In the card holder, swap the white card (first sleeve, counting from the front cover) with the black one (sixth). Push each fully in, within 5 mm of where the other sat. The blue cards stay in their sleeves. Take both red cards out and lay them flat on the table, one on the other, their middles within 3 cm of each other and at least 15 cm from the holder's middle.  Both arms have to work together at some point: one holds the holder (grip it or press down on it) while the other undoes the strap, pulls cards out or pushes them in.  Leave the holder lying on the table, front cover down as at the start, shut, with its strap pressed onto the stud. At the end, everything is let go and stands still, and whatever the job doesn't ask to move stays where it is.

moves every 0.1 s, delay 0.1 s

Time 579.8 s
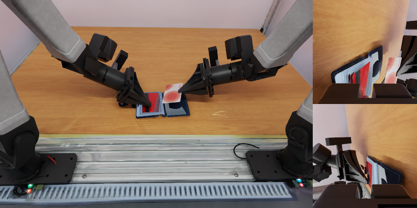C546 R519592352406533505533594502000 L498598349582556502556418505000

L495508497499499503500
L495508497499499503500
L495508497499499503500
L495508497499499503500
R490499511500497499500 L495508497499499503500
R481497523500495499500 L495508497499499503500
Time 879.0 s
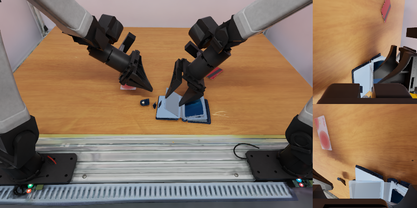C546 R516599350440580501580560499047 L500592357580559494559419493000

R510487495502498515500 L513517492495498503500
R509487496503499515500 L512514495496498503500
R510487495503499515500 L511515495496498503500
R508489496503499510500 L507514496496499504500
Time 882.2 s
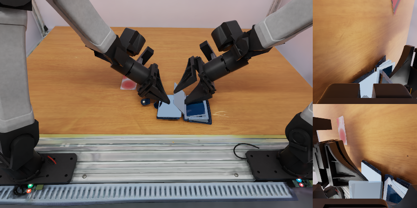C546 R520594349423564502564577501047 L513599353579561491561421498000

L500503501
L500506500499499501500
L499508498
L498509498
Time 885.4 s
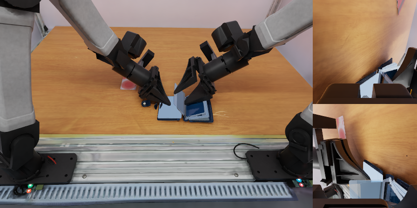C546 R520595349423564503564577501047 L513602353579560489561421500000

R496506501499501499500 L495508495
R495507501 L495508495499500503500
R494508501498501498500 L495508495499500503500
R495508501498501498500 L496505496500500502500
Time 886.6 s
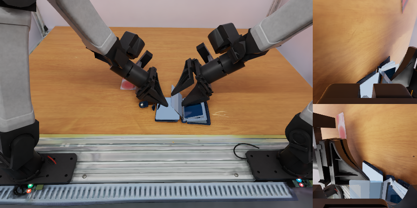C546 R518595348422563501563578502047 L511602352577562488563422501000

R500507505500502486500 L467472511506500497500
R501508504500502487500 L475472511507501495500
R503511504501503485500 L477468513510503493500
R505514503500503482500 L475464511509504492500
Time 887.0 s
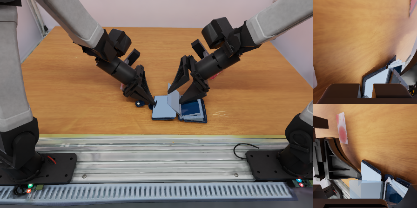C546 R516594349427568500568573502047 L500601353574566488567426505000

R505513502500503484500 L481465512509503491500
R505512505501503485500 L484464517512503490500
R507513504501503485500 L485465515511503491500
R507513503500502485500 L484464516511503491500
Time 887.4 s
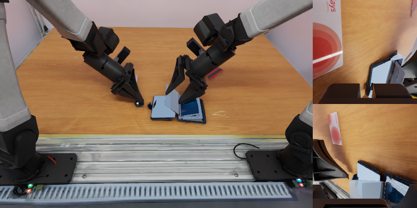C546 R515595349436576499576564501047 L491599352573567486568427507000

R507512503501502487500 L490465519512503491500
R507512503501502485500 L498467518513503490500
R507512502500502483500 L504471516512502491500
R506513502500502481500 L505472514511501491500
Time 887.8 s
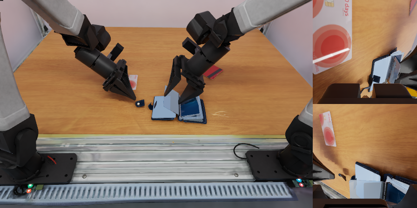C546 R514596349444583499583556501047 L486596353573566486568426505000

R507513504501503480500 L505472514510501492500
R508513504501503479500 L505472513509500492500
R509513504501502479500 L505473514509500492500
R509513505502502479500 L505476512508500493500
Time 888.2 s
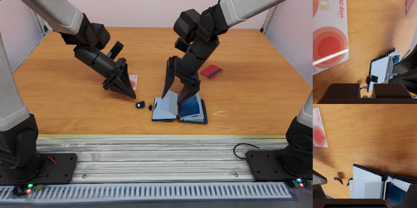C546 R513596348458591497591542500047 L487594354575565487566425502000

R510513505502502479500 L504485508505500495500
R511513505502502478500 L502494503502500497500
R511513505502502478500
R511513505502501479500
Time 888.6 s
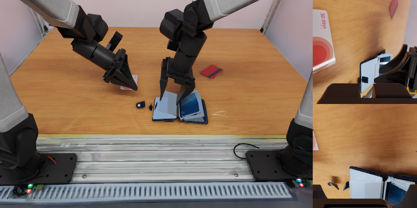C546 R512597348475597495597525500047 L488589357578562491562421498000

R512513505502501479500
R513512505502501479500
R512511505502501479500
R512511505503500480500
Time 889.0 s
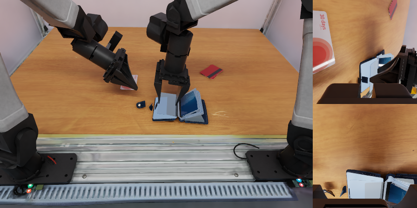C546 R512598348491599494600509500047 L488589357579561491561421497000

R513510505503500481500
R514510504502500481500
R514509504502500481500
R513509504502500485500
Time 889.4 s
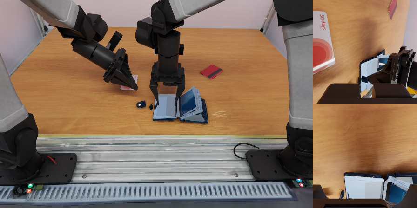C546 R511600349506600494600494500047 L488589357579561491561421497000

R513507504503500490500
R514505504502499492500
R514504503502499493500
R513504502502499493500
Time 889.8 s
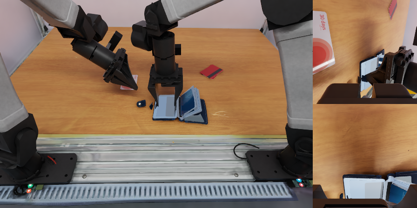C546 R511600349511599495599489499047 L488589357579561491561421497000

R513504502501499493500
R512504501501499494500
R508504501500499496500
R505502500
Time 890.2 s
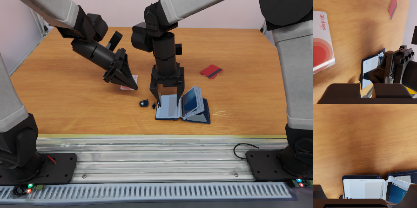C546 R513601350515599496599485499047 L488589357579561491561421497000

R504501499
R502501499
hold
hold
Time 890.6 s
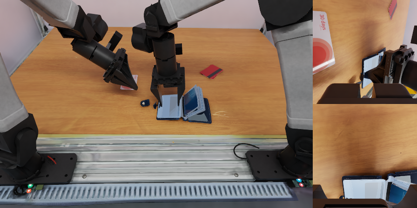C546 R514601350517599496599483499047 L488589357579561491561421497000

R501499499500500505500
R500498499500500509500
R501496497500499512500
R500494497500499515500
R501492497500499516500
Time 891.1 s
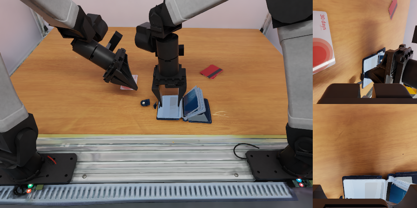C546 R514602350510599497600490500047 L488589357578561491561421497000

R501489496500499517500
R501487496500499518500 L508504499
R501486496501499518500 L517508498
R502486496501499518500 L524511495498500499500
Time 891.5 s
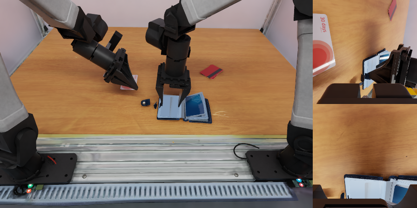C546 R515602350494600498600506499047 L488590358579561493561421496000

R501487496501499518500 L527513490495501499500
R502487496501499519500 L527516488493500500500
R502487496501499520500 L526517489493500500500
R503488495501499521500 L524516489493499501500
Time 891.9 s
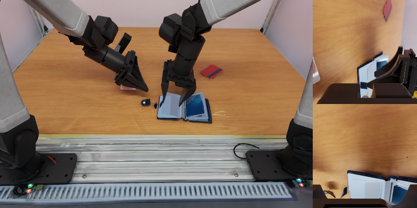C546 R515600350477597500597523499047 L497592358581559495558419492000

R503489495500498521500 L520516489493499501500
R503489495500498521500 L518516490493499502500
R503490495501498521500 L518516490494500502500
R502492495501498515500 L519516490494500501500
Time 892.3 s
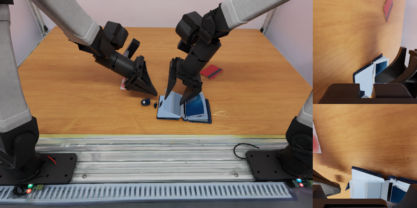C546 R516598350457590501590543499047 L503595357582558494557418494000

R501494494500498509500 L518515490495500501500
R500496495500498505500 L512513491495500502500
R500496495500498504500 L511511491495500502500
R499496495500498504500 L511508493496500502500
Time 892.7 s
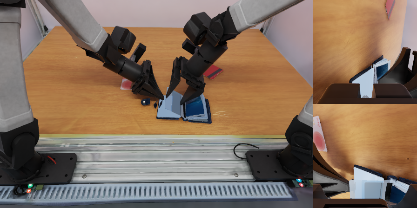C546 R516598350451587501587549499047 L508598356582557494557418495000

R499496495501499504500 L512508492496501502500
R499497495500499503500 L509507494497501502500
R499497496 L510506496
R500498497 L511505497
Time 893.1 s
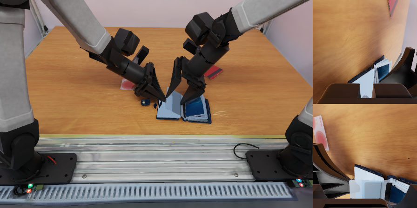C546 R516598350448586501586552500047 L510599354581558493558418497000

R500498497 L513505496
R500498498 L513505497
L510504498
L508503500
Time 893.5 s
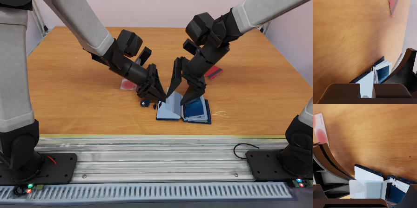C546 R516597349448585500585552500047 L512600353581558492558419498000

L508502501
L507501501
L507501500
L506500500
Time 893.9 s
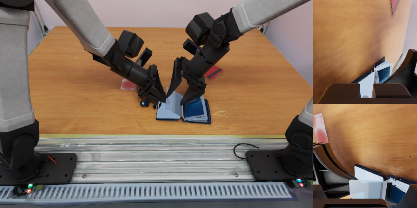C546 R516597349448585500585552500047 L513600353581558492559419498000

L504500501
L502500501
hold
hold
